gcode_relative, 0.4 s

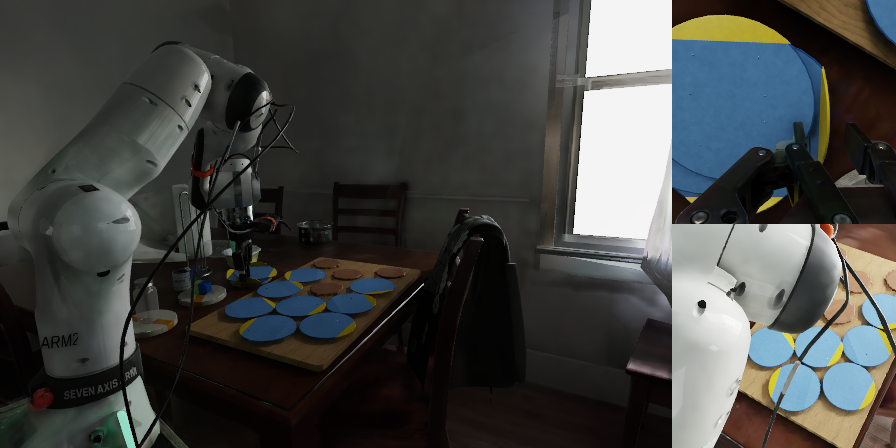R 496 399 38, -1 0 -100, -73 -68 1, 36. Camera -123 -622 437, 69 69 -21, 70 -71 -4

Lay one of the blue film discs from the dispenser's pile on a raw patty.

G91 G1 X0.5 Y-0.1 Z0.1
